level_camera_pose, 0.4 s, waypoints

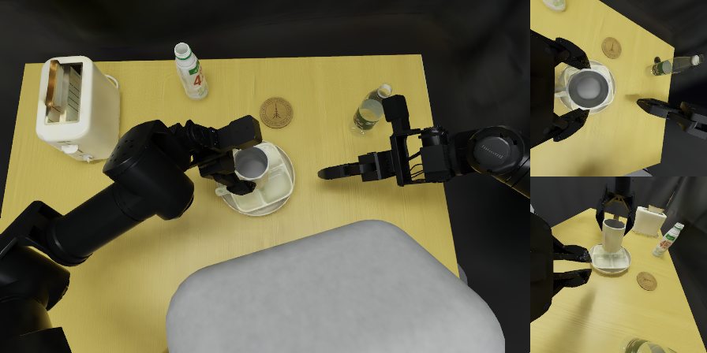R 140 759 207, -67 74 8, 72 62 31, 13. L -32 752 220, 49 87 9, 18 0 -98, 80. Camera 891, 0 97 25, 100 0 0
R535690302433574508572562531013 L492688305549587509518500402080

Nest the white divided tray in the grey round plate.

R535690302433574508572562531014 L492689305549587509517500401039
